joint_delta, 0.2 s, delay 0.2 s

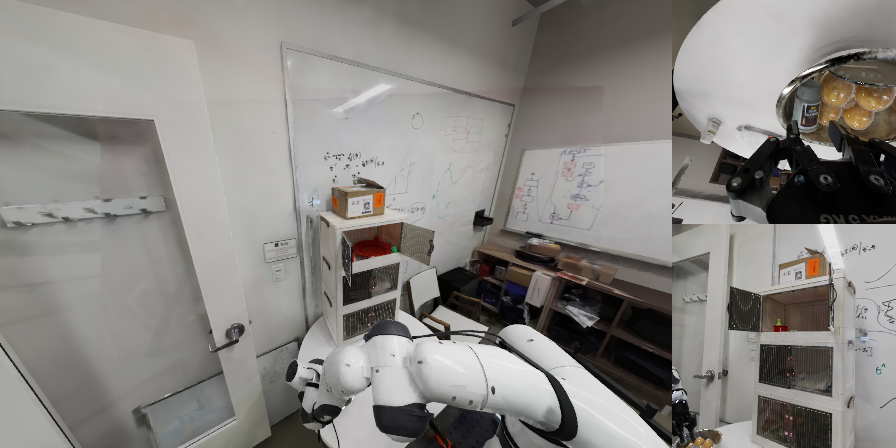R joints 58 82 -28 -77 5 129 122, 511 234 106, -3 -59 -81, 98 13 -14, 42. Camera -11 518 1118, 83 -46 -31, -49 -87 -2

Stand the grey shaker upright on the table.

R493550497541507495517501
